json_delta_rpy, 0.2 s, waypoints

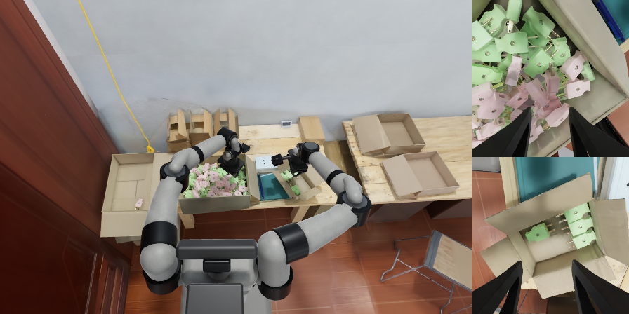R 449 -309 165, -6 0 -100, 100 7 -6, 48. L 450 -39 146, -9 -9 -99, -64 -76 13, 36. Camera -163 -34 1239, 54 -2 -84, -2 -100 1

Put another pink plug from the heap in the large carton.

{"right": {"position": {"x": -0.2, "y": 0.1, "z": 0.1}, "rotation": {"roll": 0.0, "pitch": 0.1, "yaw": 0.0}, "grip": 0.55}, "left": {"position": {"x": -2.1, "y": -2.9, "z": -15.5}, "rotation": {"roll": -0.1, "pitch": -0.8, "yaw": -0.5}, "grip": 0.35}}
